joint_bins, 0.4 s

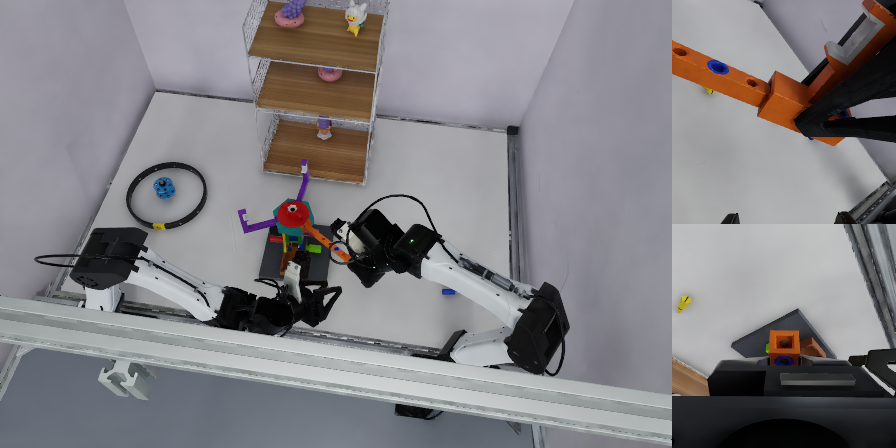R joints 59 68 60 -52 3 2, 157 -154 183, 29 39 -87, -83 55 -2, 22. L joints -93 108 64 21 -47 -52, 99 -100 168, 70 -66 -27, -48 -71 51, 43. Camera -390 -180 1202, 53 7 -84, 15 -99 1

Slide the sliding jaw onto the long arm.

128 128 128 128 128 128 0 128 128 128 128 128 128 114
